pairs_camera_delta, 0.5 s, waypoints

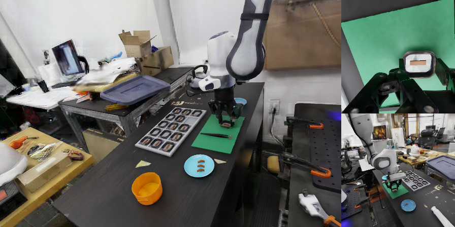R 233 37 741, 22 86 46, 72 17 -67, 48. Camera 450, -22 -86 -47

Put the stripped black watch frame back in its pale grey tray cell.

position x=-29 y=-42 z=-11 rotation rx=+2.8 ry=+10.6 rz=+5.9 grip=-40
